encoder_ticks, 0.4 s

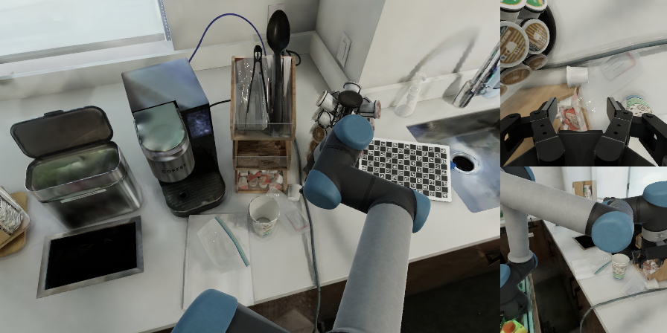R joints -224 -73 91 -115 -74 75, 590 -285 160, 28 12 -95, -86 48 -19, 60. Camera 142 -1 912, 57 -15 -80, -27 -96 -1
-499,1215,3087,739,1210,2901,60

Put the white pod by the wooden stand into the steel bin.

-479,1298,3110,628,1208,2922,60
